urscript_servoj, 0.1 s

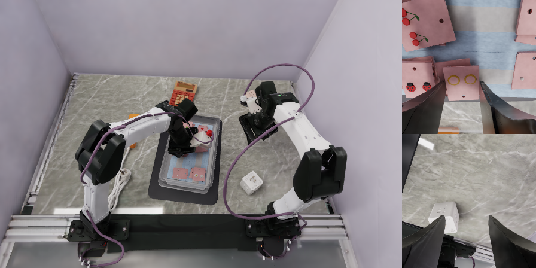R joints 8 90 76 -63 -5 -16, 292 -255 150, 21 11 -97, 43 -90 -1, 56. L joints -42 112 86 -52 17 56, 281 25 79, -6 -36 -93, -99 16 0, 44. Camera -185 21 933, 53 -7 -84, -4 -100 7
servoj([0.1458, 1.5655, 1.3251, -1.1075, -0.0894, -0.2800]) # right
rq_move(82) # right
servoj([-0.7352, 1.9530, 1.5011, -0.9124, 0.3000, 0.9712]) # left
rq_move(122) # left

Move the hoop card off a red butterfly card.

rq_move(83) # right
servoj([-0.7422, 1.9358, 1.5030, -0.9309, 0.3065, 0.9744]) # left
rq_move(138) # left
